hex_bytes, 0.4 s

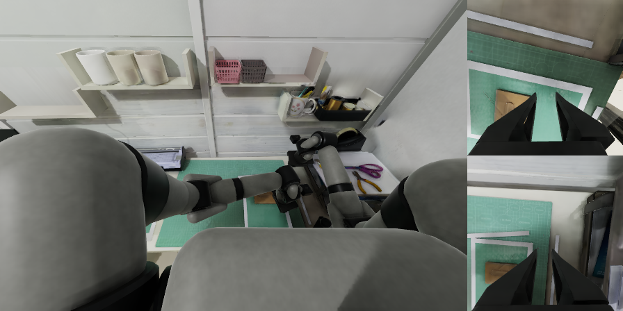R 290 533 466, -3 93 37, 100 0 8, 25. L 224 607 286, 23 97 5, 25 -1 -97, 34. Base. Camera 646, 1 72 70, 100 -1 0

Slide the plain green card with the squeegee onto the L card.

800800800800800800B858118227FD7F88028089FB800800800
